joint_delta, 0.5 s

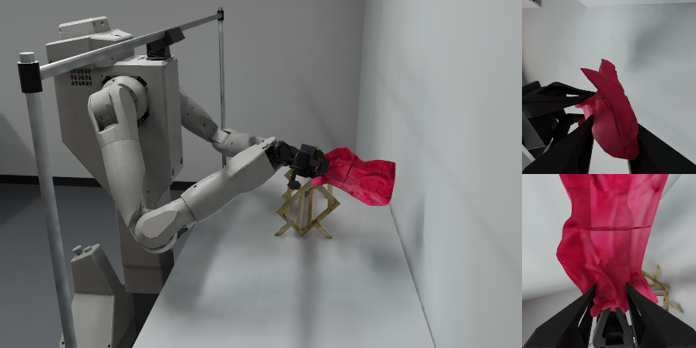R joints -24 -33 19 109 -135 -14 -52, 664 -120 342, 69 59 -42, -26 -33 -91, 46. L joints 37 31 -55 -104 -112 -5 19, 657 -83 327, 78 -63 -3, 58 73 -35, 36. Camera 633 -1752 908, -10 93 -34, 99 11 0

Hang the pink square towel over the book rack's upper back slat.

R500500500500500500500515 L500500500500500499502493
